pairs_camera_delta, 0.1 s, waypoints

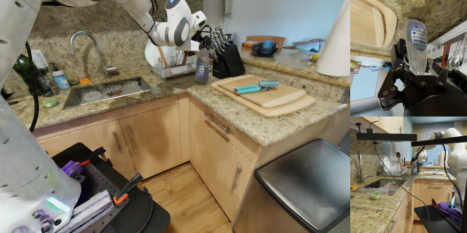R 158 -410 863, 49 13 86, -82 -28 50, 89. Camera 513, -6 -84 -55

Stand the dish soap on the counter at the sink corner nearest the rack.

position x=+9 y=-5 z=+18 rotation rx=-0.7 ry=+0.4 rz=-0.2 grip=-1
